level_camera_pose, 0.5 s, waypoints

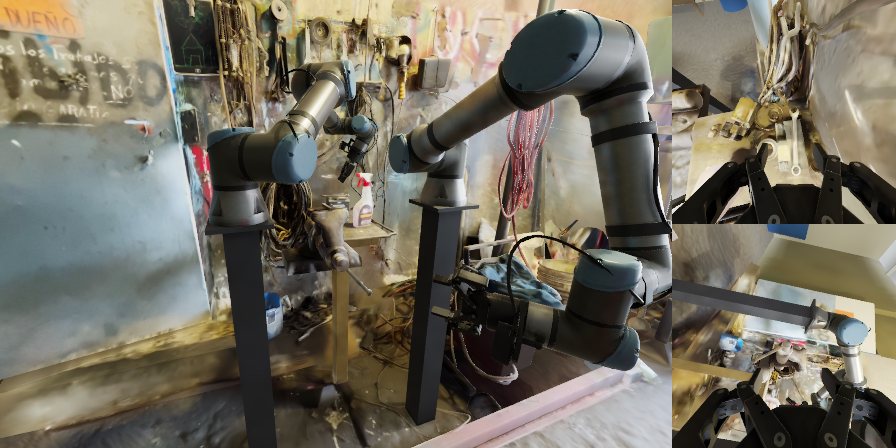R 218 335 565, -84 0 55, -11 -98 -17, 88. L 25 199 1441, -50 86 -6, -13 0 99, 69. Camera 394, 0 29 96, 100 0 0
R555584391416500555489402483088 L506550610450586494487500599069

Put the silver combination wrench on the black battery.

L505545609450586493487500599088
